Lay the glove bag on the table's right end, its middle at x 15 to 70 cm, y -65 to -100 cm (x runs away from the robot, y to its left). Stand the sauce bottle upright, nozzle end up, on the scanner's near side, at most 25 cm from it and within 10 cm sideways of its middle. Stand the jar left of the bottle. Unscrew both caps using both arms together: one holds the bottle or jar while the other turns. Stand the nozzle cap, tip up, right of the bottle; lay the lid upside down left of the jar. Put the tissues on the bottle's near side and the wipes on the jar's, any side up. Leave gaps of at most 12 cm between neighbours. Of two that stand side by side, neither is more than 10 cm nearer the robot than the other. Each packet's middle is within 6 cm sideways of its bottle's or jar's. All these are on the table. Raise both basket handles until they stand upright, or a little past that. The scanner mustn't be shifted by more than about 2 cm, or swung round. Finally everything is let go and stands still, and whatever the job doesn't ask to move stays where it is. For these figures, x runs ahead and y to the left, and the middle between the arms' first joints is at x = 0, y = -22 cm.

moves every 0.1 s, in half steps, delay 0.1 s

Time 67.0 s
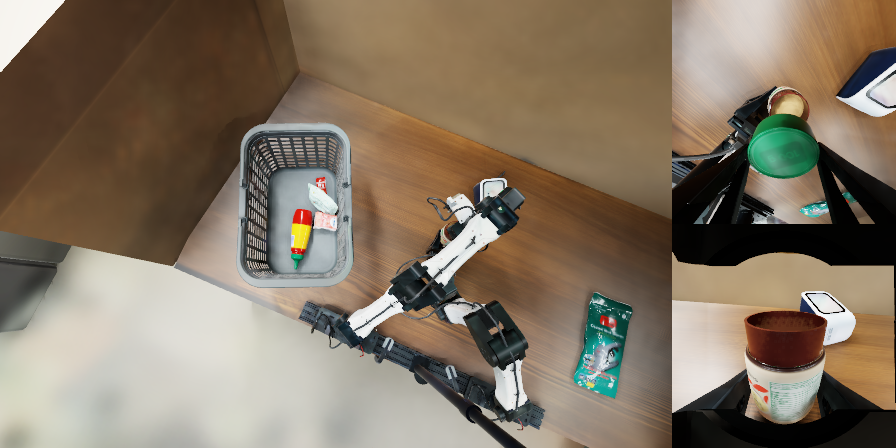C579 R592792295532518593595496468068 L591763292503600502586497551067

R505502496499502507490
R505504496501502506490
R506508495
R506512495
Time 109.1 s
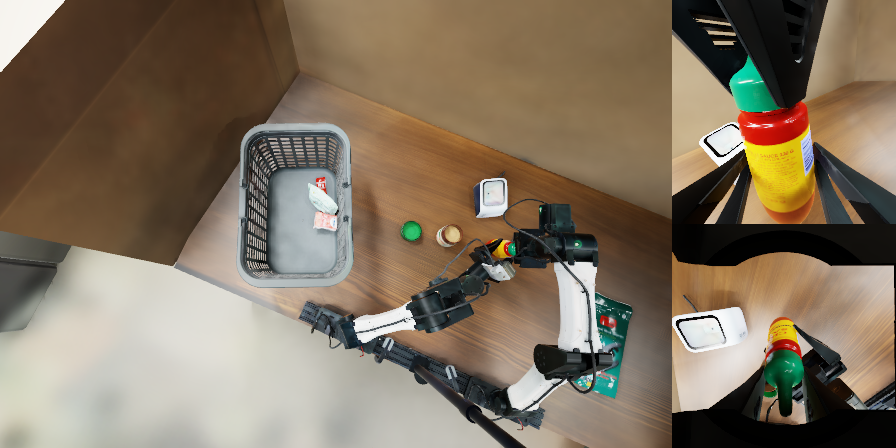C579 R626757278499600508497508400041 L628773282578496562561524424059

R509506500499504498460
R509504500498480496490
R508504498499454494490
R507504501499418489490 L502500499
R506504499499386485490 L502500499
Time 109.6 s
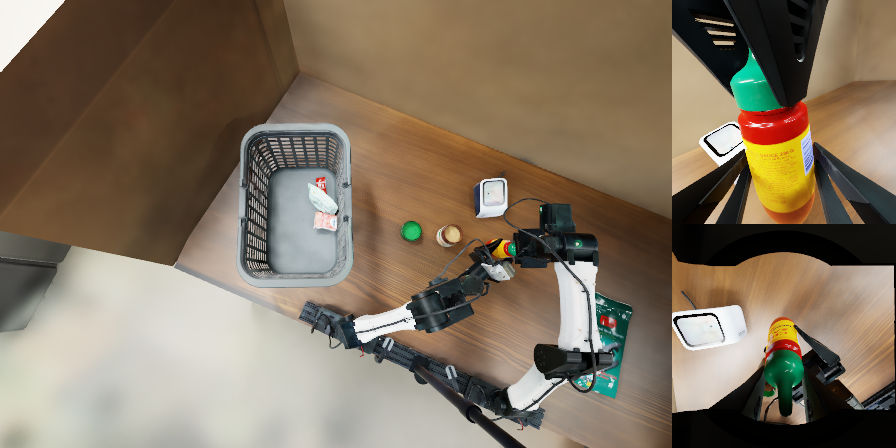C579 R626757278498600508508508401041 L628773283578496562561524425059

R506504499499368483490 L502500499
R506504499500358482490 L502502499
R506502499500356482490 L504502498
R506502499500354482490 L505502496
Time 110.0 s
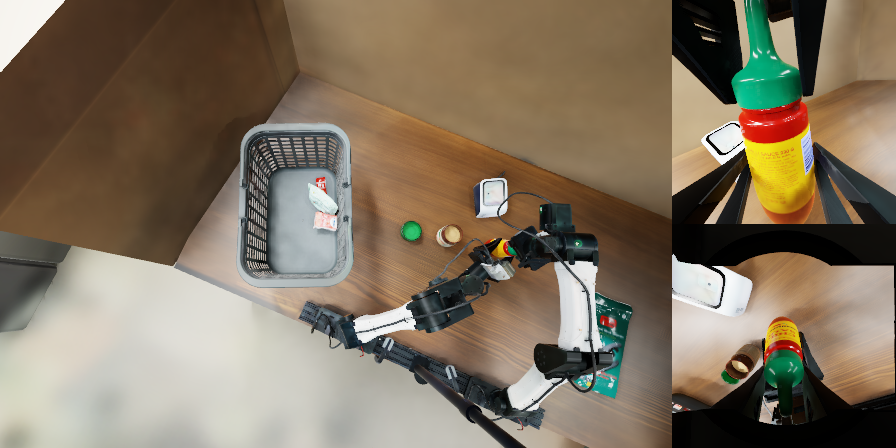C579 R626758279498600508564507423041 L628773283577496563562524426059

R506502499500354482490 L505502496
R506502499500352482490 L506504495
R504502500500358482490 L506502493
R504502498500366482490 L507502492
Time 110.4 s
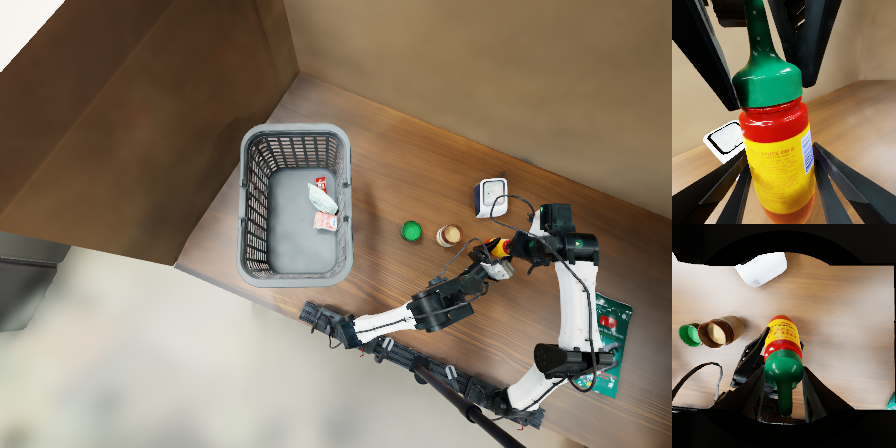C579 R627758279499600508598503479041 L627773284577496564563524426059

R502492499500402487490 L507500492
R501482497500438491490 L507500492
R498472496502464495490 L507500492
R496468497504476498490 L505498496
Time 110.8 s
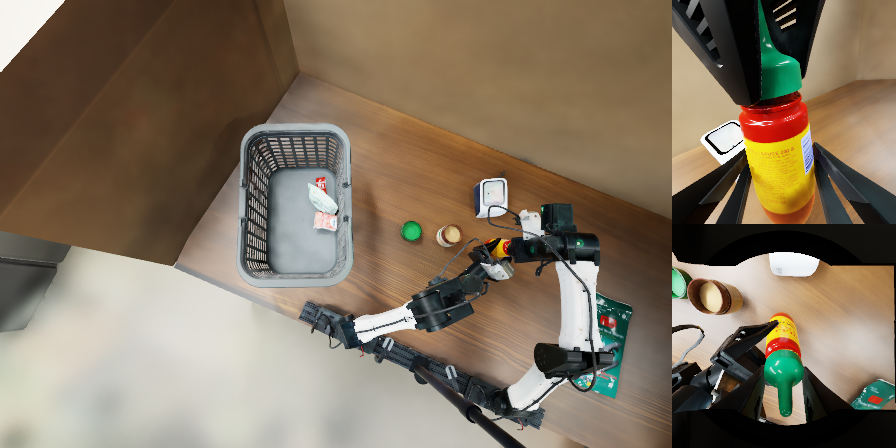C579 R628757278501600507599498514041 L628773283578496562561524425059

R495468498506482499490
R493472494504486500490
R492474488504488498490 L494498512
R491468486504488500490 L492498517499492498490
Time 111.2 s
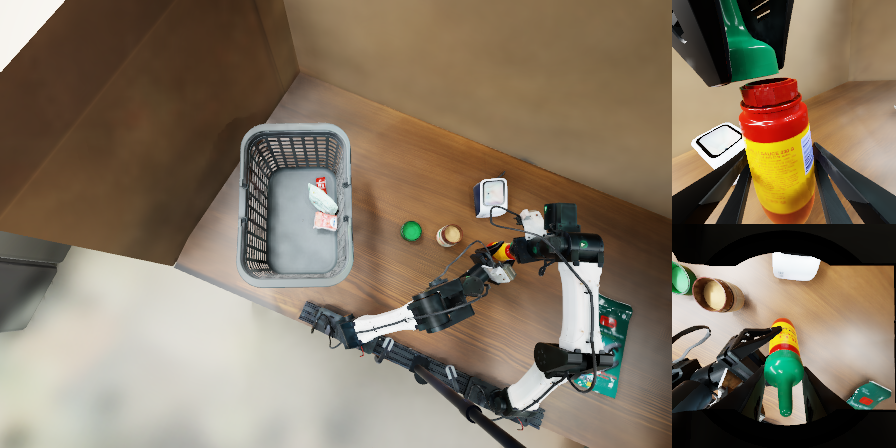C579 R628755278501600508599498516041 L629774280580496560559524423059

R492464484506488499490 L492498515499492498490
R492462484506490499490 L494498512499494498490
R492464484506490499490 L496498511
R492464484506490499490 L499496507
R492464484506490499490 L498496505
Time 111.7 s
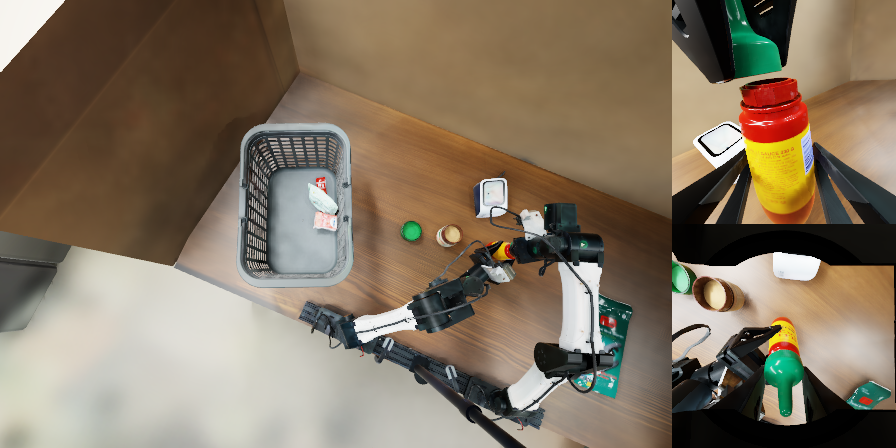C579 R628755278501600509599498516041 L629774281579496561560524423059

R492464484506490499490 L500496504
R492464484506490499490 L500496504
R493470486504490500490 L502496504
R492486488500492500490 L501496502
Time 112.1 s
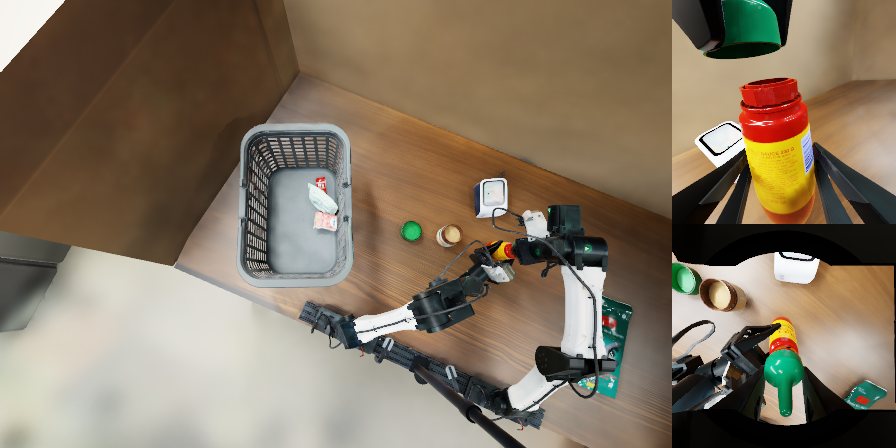C579 R628750277501599513598496519041 L629774281579496561560524424059

R493504494 L501496502
R495510498
R497508499
R498506501
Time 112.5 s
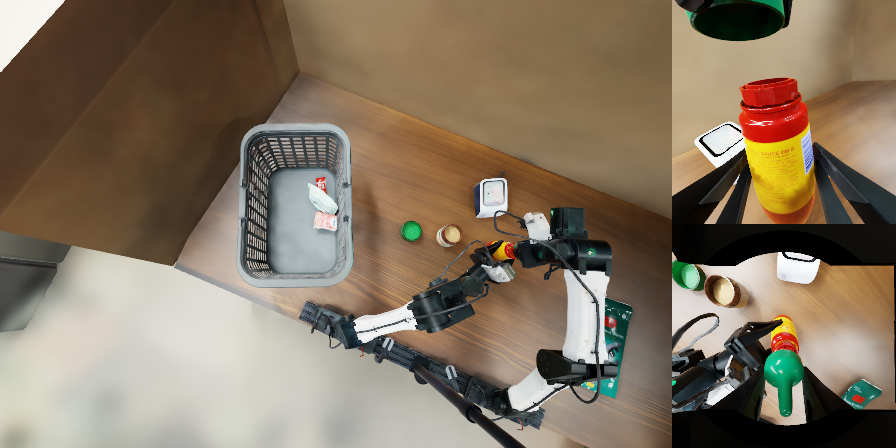C579 R628749276501599512598496521041 L629773281579496561560524424059

R498506501
R498506501
R498506501
R498504501
R498504501
R498504501
R499504503
R499504503
R499504503
R499504503
R499504503
R499504503
R499504503
hold
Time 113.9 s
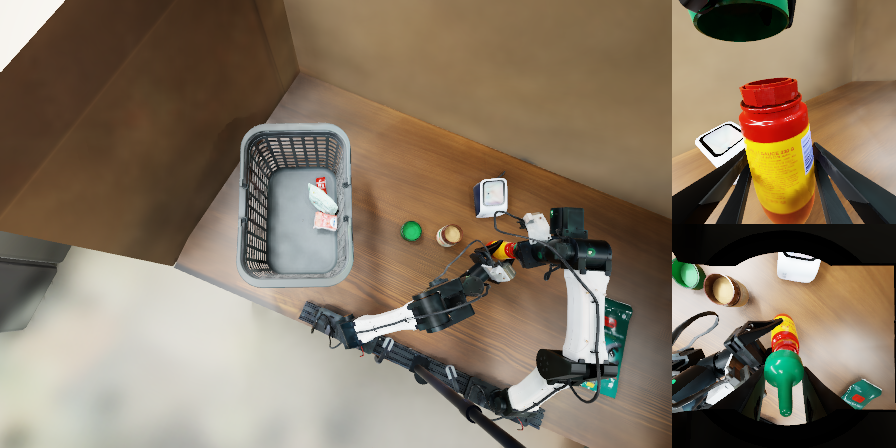C579 R628750276501599511598496521041 L629773281579496561560523424059

hold
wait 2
L500502500498500501490
L500504500494500501490
L500506500491500500490
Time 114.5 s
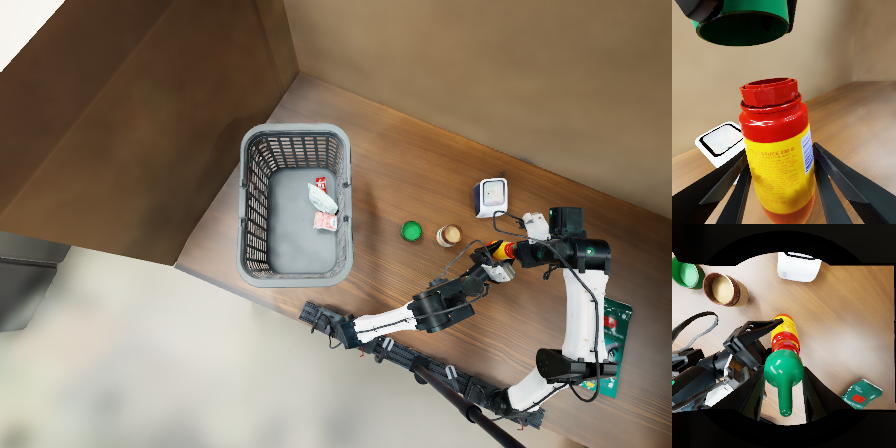C579 R628750276501599511598497521041 L629774281579496561560523424059

L500504500487500502490
L500500500488500499490
L498492501488498499490
L498484501491498495490
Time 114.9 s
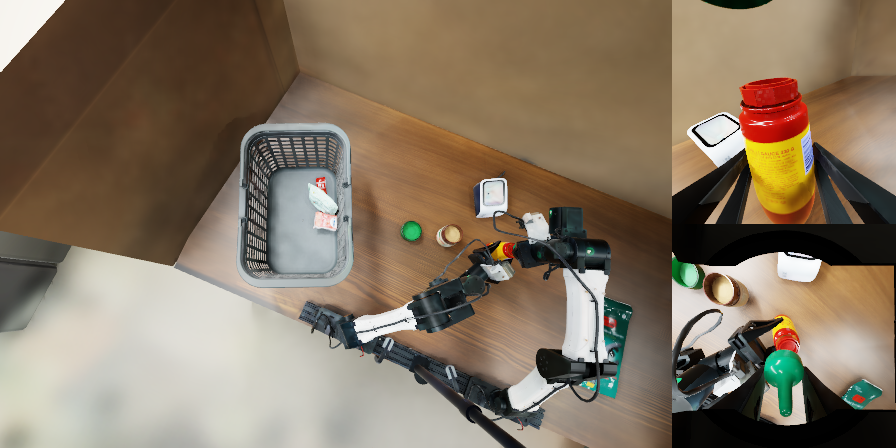C579 R628750276501599511598497521041 L629778281579503561560519422059

L498480501493498494490
L500478500497500495490
L500482500
L500486500
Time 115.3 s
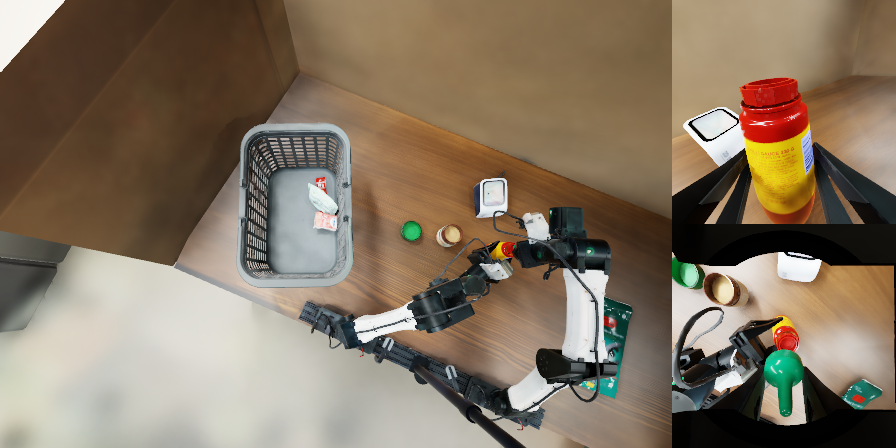C579 R628750276501599511598497521041 L629779282579504562560517422059

L500488500
L500492500
L500496500
L500500500
L500506500
L499514498
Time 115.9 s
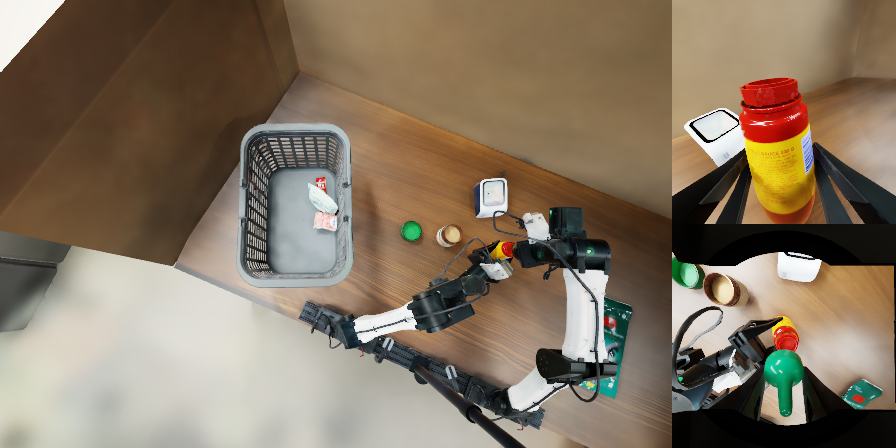C579 R628750276501599511598497521041 L629778282579502562561516422059

L499520498
L497526499
L499524498
L499522498
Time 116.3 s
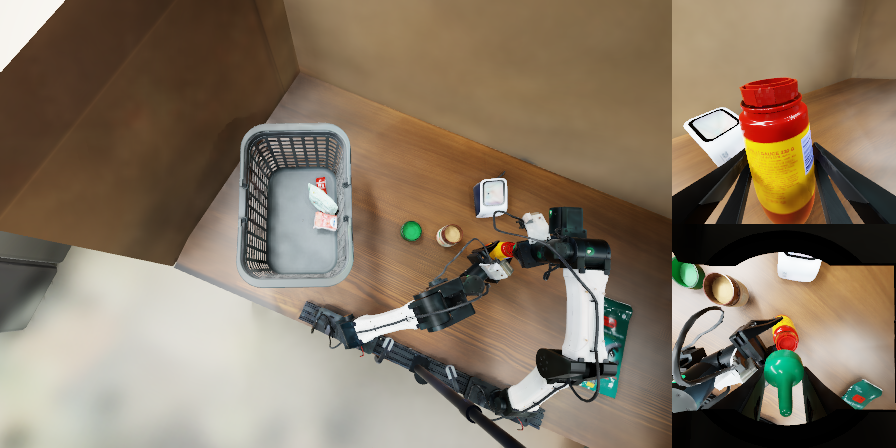C579 R628750276501599511598497521041 L629779282579501562561516422059

L497526499
L497530499
L496534497
L496538497498500505490
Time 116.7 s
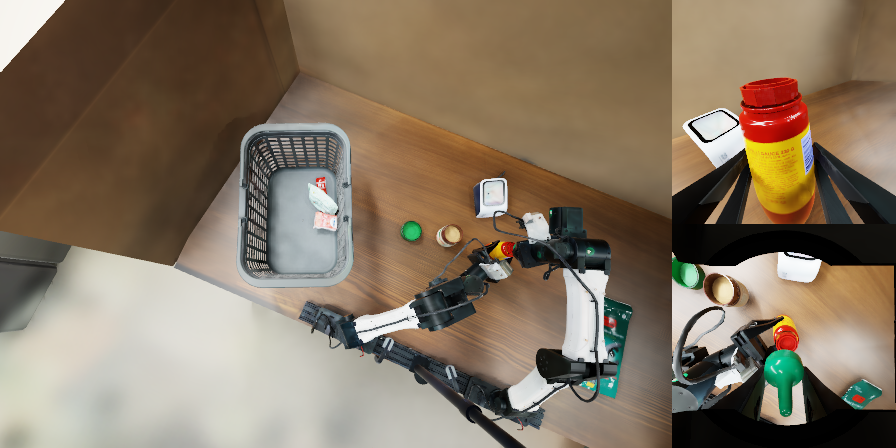C579 R628750276501599511598496521041 L629779282579499562561515422059

L495540498496500506490
L494544496497500508490
L494548496495500509490
L494552496496500511490
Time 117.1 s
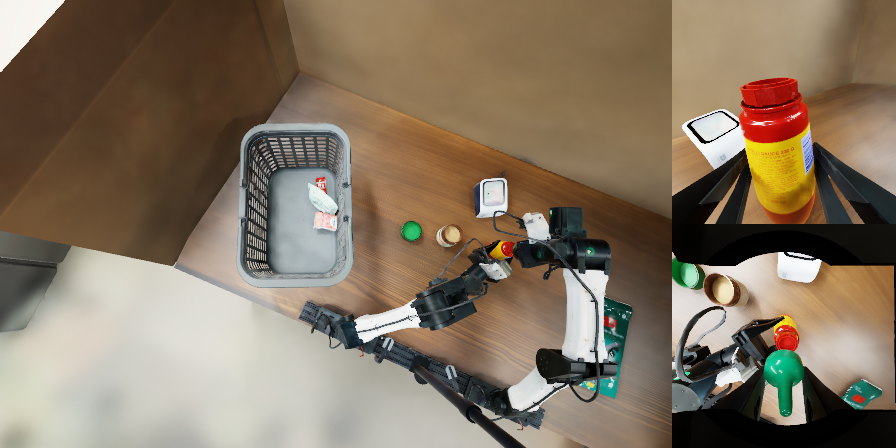C579 R628750276501599511598496521041 L629779282579497562562514422059

L493556494496500511490
L491560495495500513490
L500500500500500500490
hold
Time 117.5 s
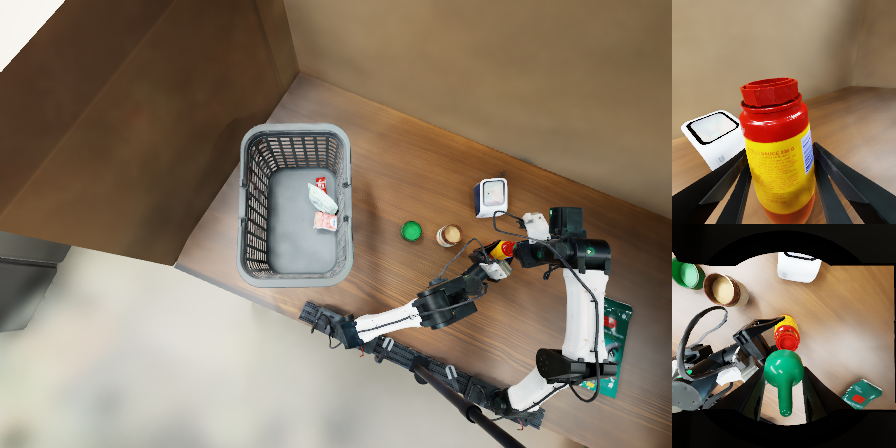C579 R628750276501599511598496521041 L630779282578495562562514423059

hold
hold
R506500495500504500490 L500504500500500500527
R514502491498508501490 L500502500500500500527
R520502486498510501490 L479494483497500504521
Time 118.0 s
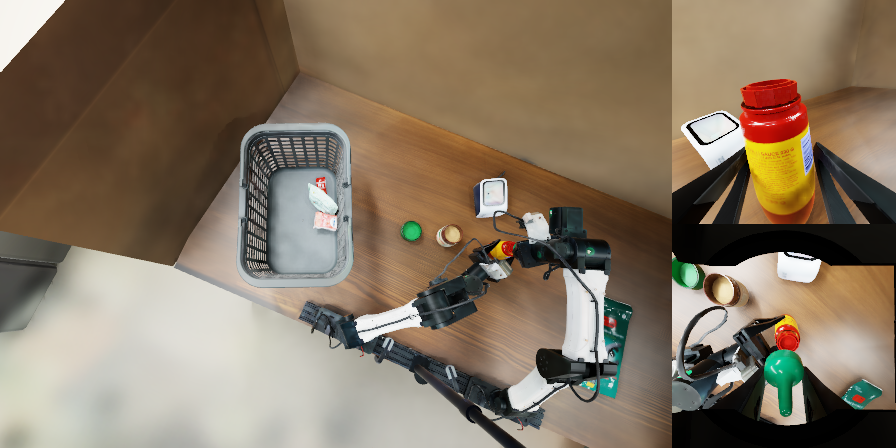C579 R628750276501599511598497520041 L630777283578493562562513423084

R525502484498512501490 L455494466495500509500
R530504479496514502490 L435480456491498509500
R533502476496514502490 L428468456488494508500
R529500477496512502490 L444476460487496506500
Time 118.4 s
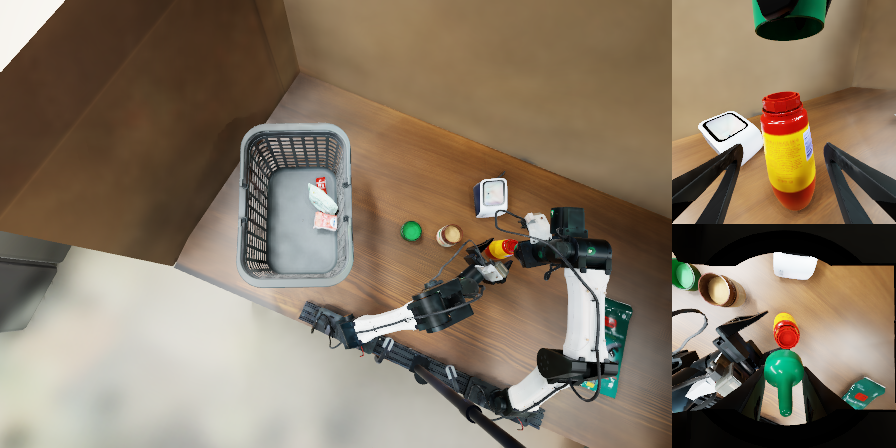C579 R630751276501600510599497516041 L622772280577497564563512424084

R526496476498512501490 L441480473483494506500
R528496476498512501490 L431484484477490508500
R531496472498514501490 L420474489474486506500
R526490476500512500490 L440476491482490500500
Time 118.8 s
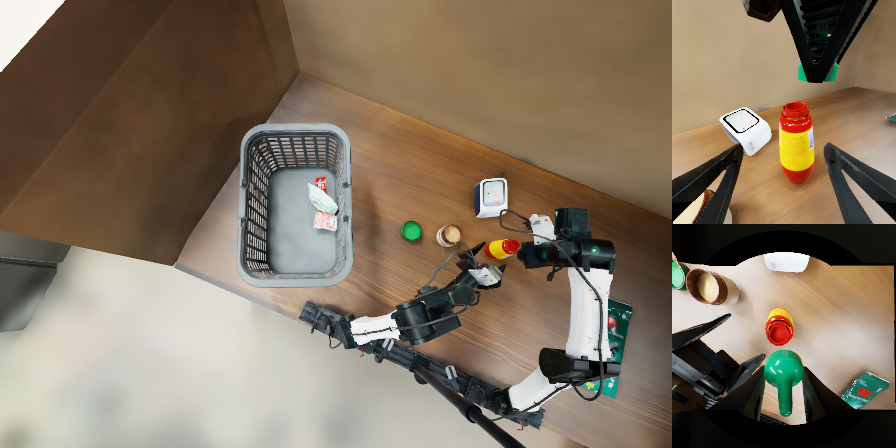C579 R633753274501600507599498512041 L613765277574505567566507426084

R526486475500512500490 L439480498482488500500
R526484475500512500490 L431498504477486507500
R530486470500514500490 L418484510473484504500
R527486472500512500490 L434480511481486498500
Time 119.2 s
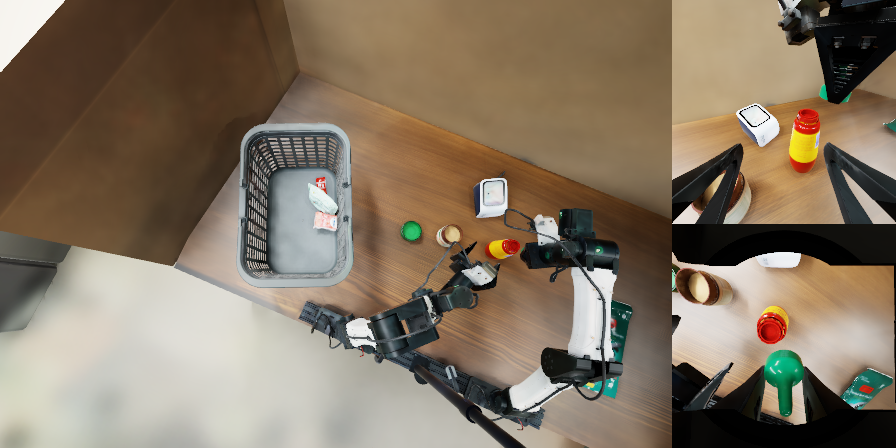C579 R635754273501600506600498508041 L604758278570512570571499430084

R524488471500512500490 L435484513481486498500
R524488471500512500490 L429502514477484507500
R528490471500514500490 L416492520476482505500
R526486475503512501490 L437488512484486499500
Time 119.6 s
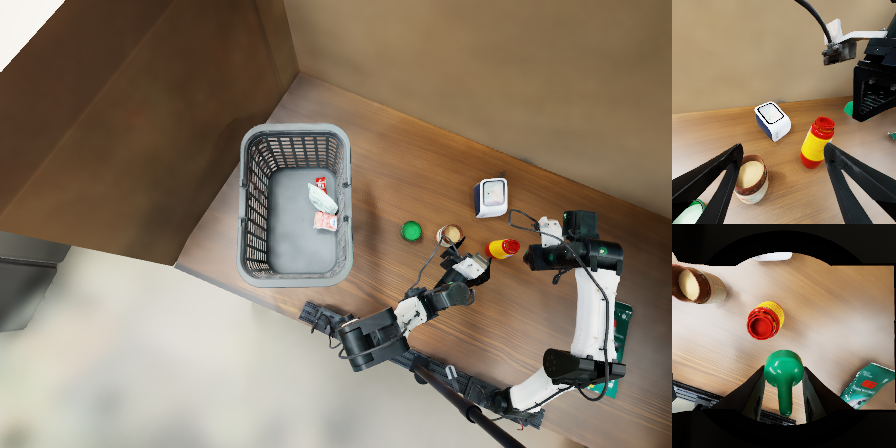C579 R638755271501600504600499503041 L594751281564518575577492436084

R524492475503512501490 L438492514481486498500
R522496476502510499490 L434504516478486504500
R524500475500512500490 L426484522476484500500
R522498476500510500490 L453476513485490496500
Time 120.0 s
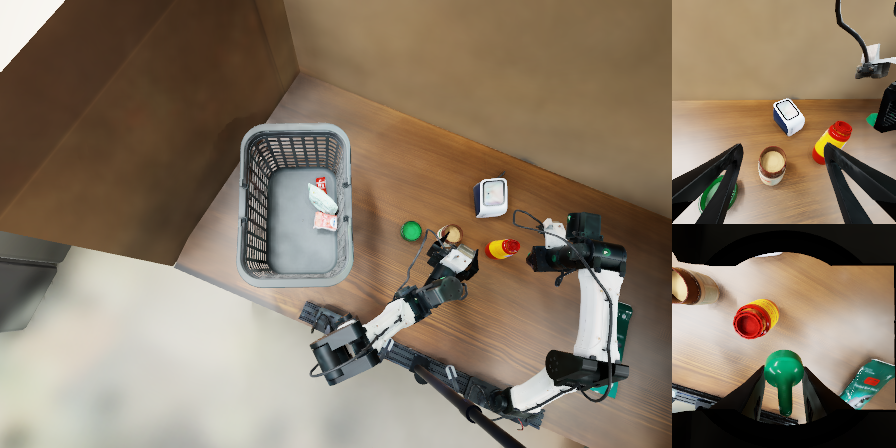C579 R640757270501600503600499500041 L582749285555527579583488446084

R523498478502510499490 L460466514486492493500
R523502478502510499490 L454472515480490496500
R524504475500512500490 L440466522480488494500
R521496475500510500490 L462466513487492491500
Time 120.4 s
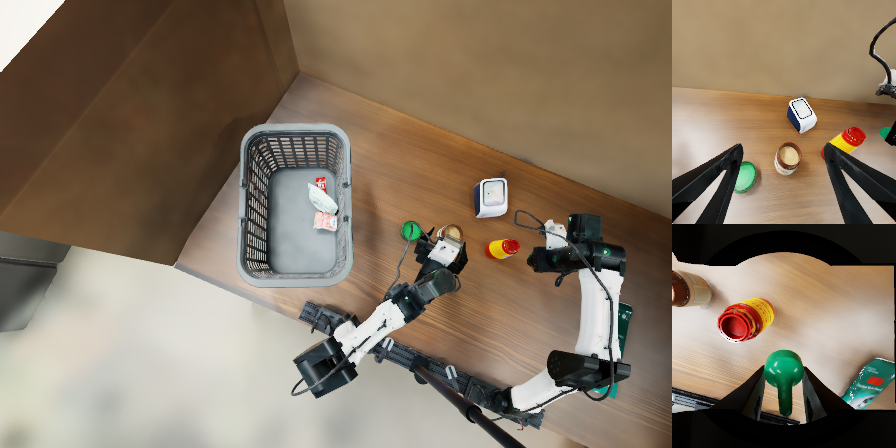C579 R643760270501600502600499496041 L572742289549534581587482455084

R520496477503510501490 L464468513486494493500
R519502480503508501490 L455476512479492499500
R520506477500510500490 L442464518479488497500
R516500477500508500490 L464464513486494493500
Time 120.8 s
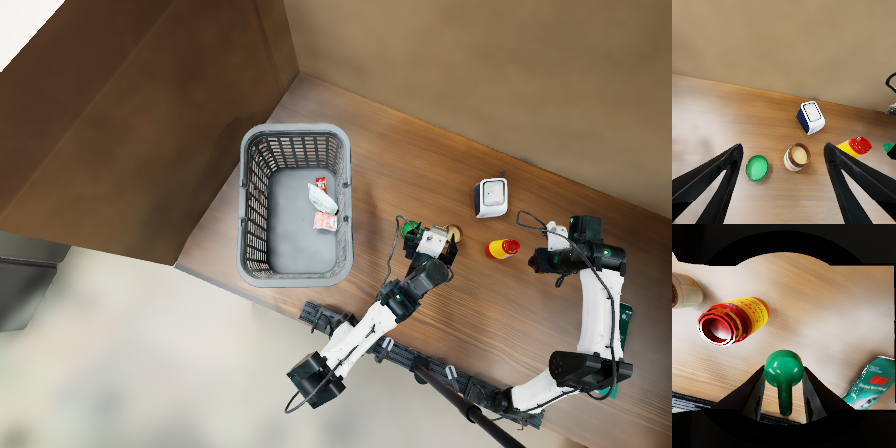C579 R645763269501600501600499493041 L562736292542540581590477464084

R515504480500508500490 L465466510486494493500
R514508482502506499490 L456476510479494497500
R516514482500506500490 L442468514478490495500
R513506481 L465470510486494493500
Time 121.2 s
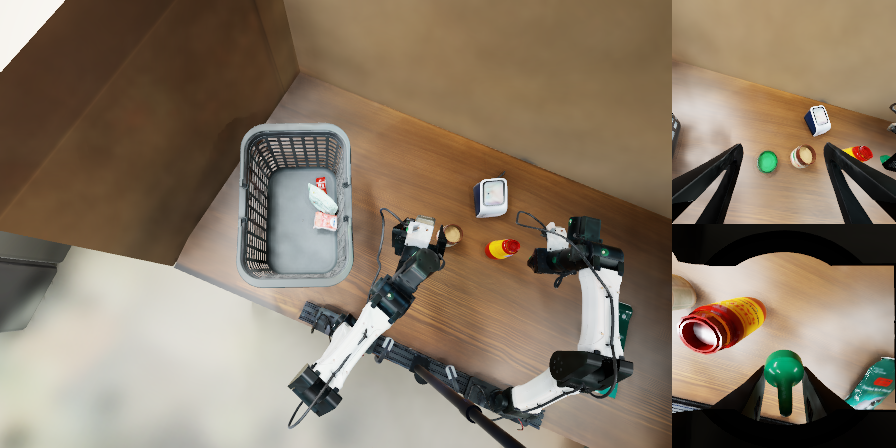C579 R645766269501600501600499492041 L552730295537547580593472474084

R514506482500506500490 L466472507484494494500
R514514482500506500490 L455478508479492497500
R516520482498506501490 L441472517476488496500
R514514478498506501490 L465484514481494498500
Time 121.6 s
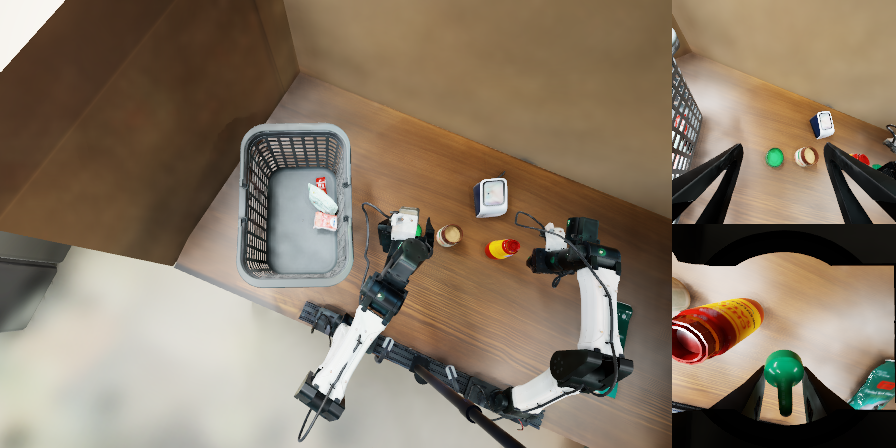C579 R646769269501600501600499491041 L542722297531552579594468485084

R514514482498506501490 L465492514479496499500
R513520481498506501490 L456498514475494499500
R514526482498506501490 L441488519474490497500
R512522479496506502490 L465492514481496498500
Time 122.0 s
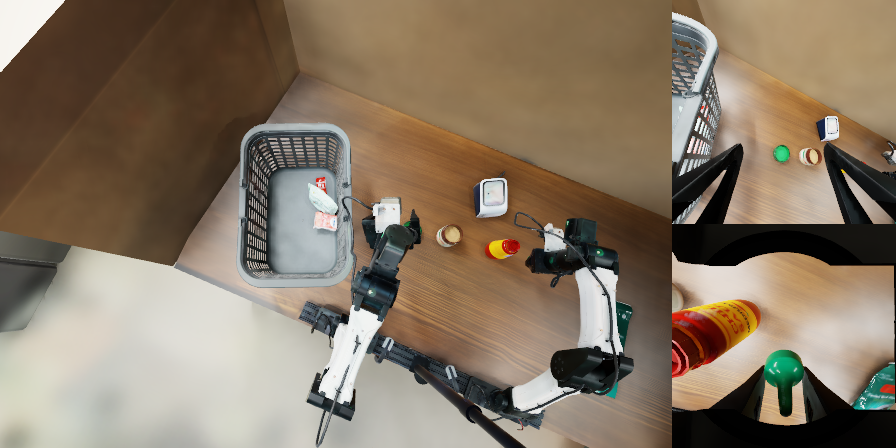C579 R647772269501600502600499490041 L532717299525560576594465497084

R513522481496506502490 L463498515479496499500
R514526482496506502490 L452506516476496500500
R515532480494506501490 L436504524473492499500
R512528479492506502490 L460506519479498499500
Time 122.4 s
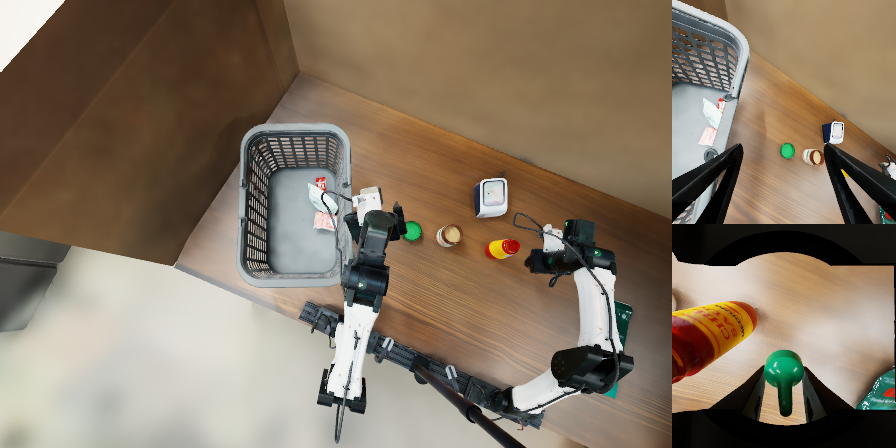C579 R648774270501600503599499490041 L521714302519567571593464510084

R512534479492506502490 L460510519481498498500
R512542479493506503490 L449518519476496496500
R514548478491506504490 L431520524473492495500
R513542476490506502490 L457520521479498497500
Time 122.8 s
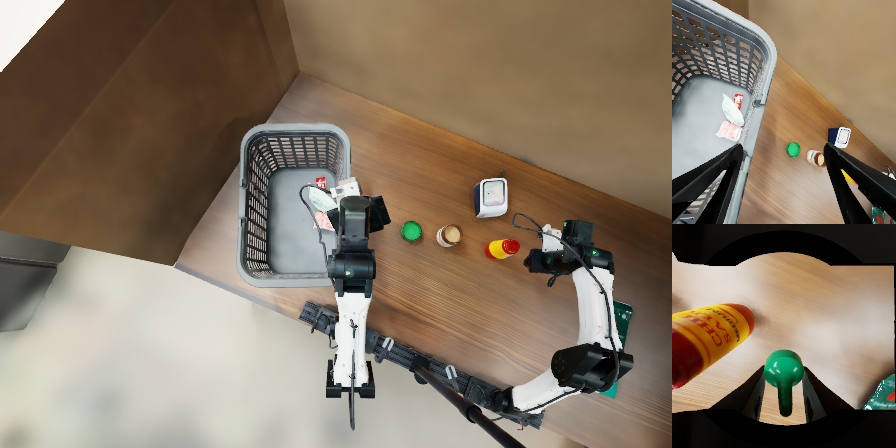C579 R649777270501600502599499489041 L510713305514574566590463522084

R511542477490506502490 L458528520479500497500
R509542478492506502490 L451534519477496493500
R509546478493506503490 L434542524472492493500
R509540476491506504490 L460538519477498493500
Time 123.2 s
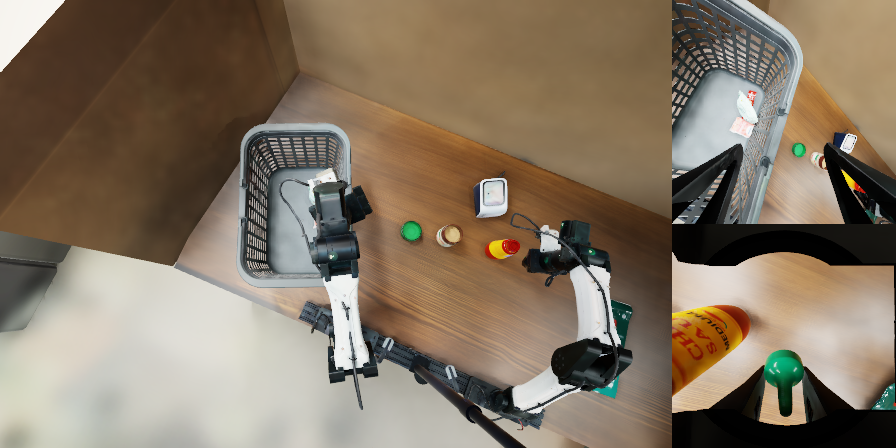C579 R649781270501600502599499488041 L499716308511580559587464533084

R510540475490506502490 L465546519479498492500
R511542477492506502490 L460554519476494491500
R510546475492504502490 L450564521471490490500
R510550473490504502490 L457580522466490489500
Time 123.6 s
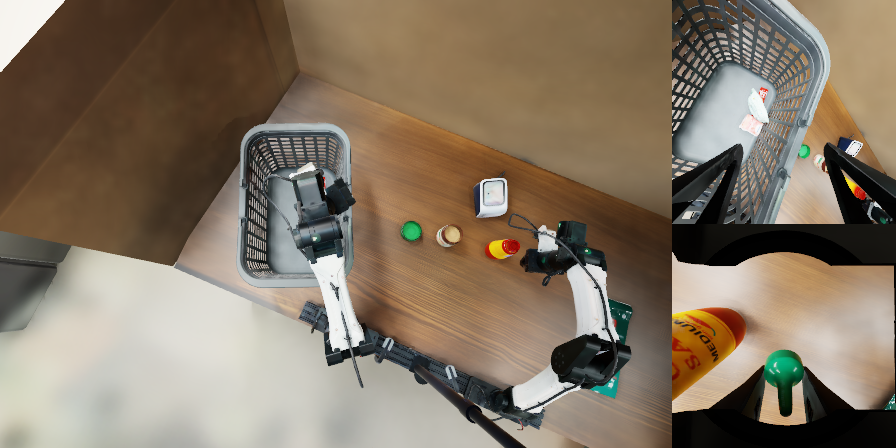C579 R649785270501600502599499487041 L491721311510585551583465542084

R510550473491506504490 L465590523466490489500
R510548475491506504490 L472588520467490491500
R510544473491506504490 L477592517467488491500
R508540474492504502490 L483598515466484494500
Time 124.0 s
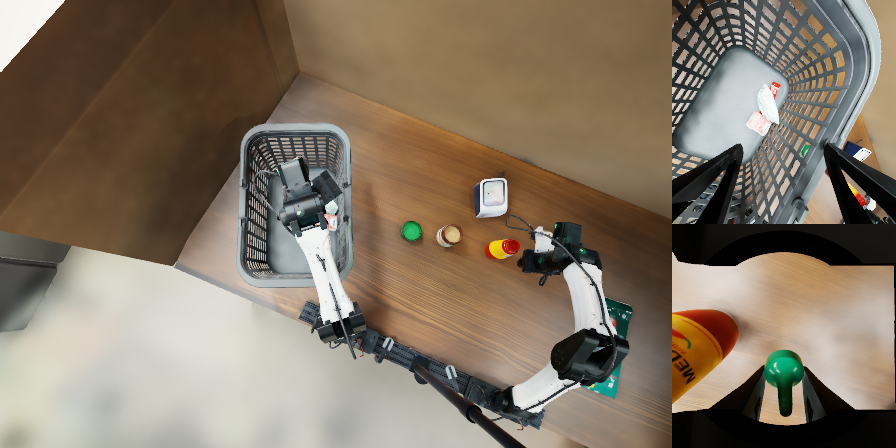C579 R650790270501600501599499487041 L485733315511591539579468552084

R507538472492504502490 L485604516464484495500
R507536472492504502490 L493610514463484496500
R505534473493504503490 L502608514465486497500
R505532473493504503490 L507596510468486498500
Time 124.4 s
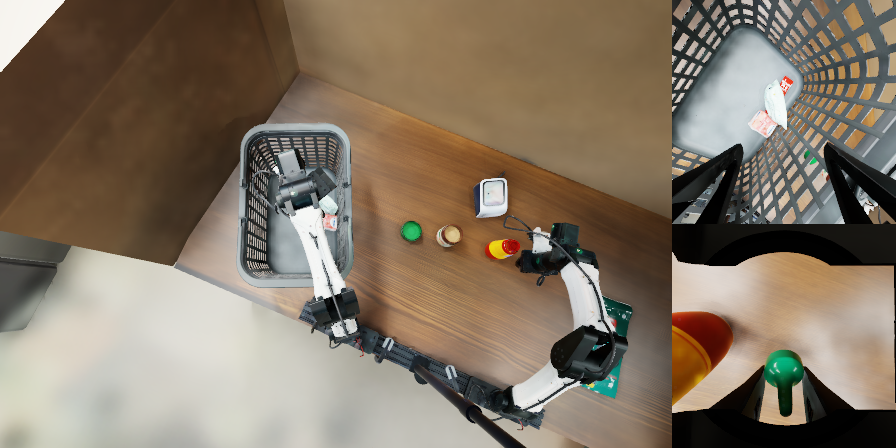C579 R650793270501600501599499487041 L483745318511596527573474563084

R505530473493504503490 L513586505472490498500
R507528472492504502490 L514574502475494499500
R507528472492504502490 L515568499478496500500
R507528472492504502490 L516564497479496499500
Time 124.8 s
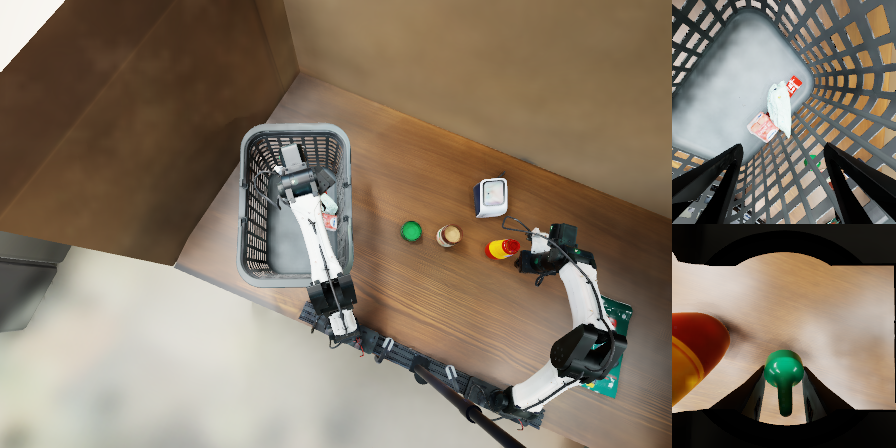C579 R650795270501600501599499487041 L483752320510597520570479568084

R505528473493504503490 L516562497479498499500
R505526473493504503490 L516562492479498497500
R505526473493504503490 L516564492479498497500
R506524475492504502490 L518560491479500497500
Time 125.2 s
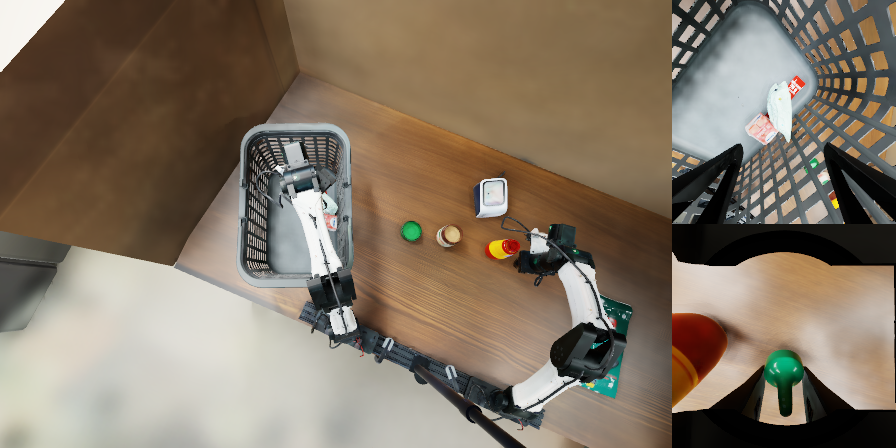C579 R650796270501600501599499487041 L484755321509598518568481571084

R507526472492504502490 L518560491481500498500
R508524474492504502490 L518558491481500498500
R505522473493504503490 L516552488481502498500
R505520473493504503490 L514548487481502498500
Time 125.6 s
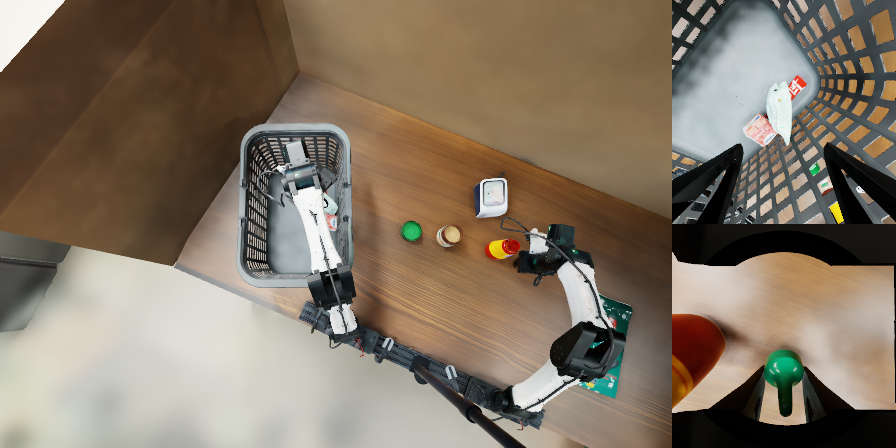C579 R650797270501600501599499487041 L484757322509598516567482572084

R506518475493504503490 L514546487484502499500
R508518474493504503490 L514542487484502499500
R508518474492504502490 L516542486484504499500
R505516478494504501490 L512536488486504498500
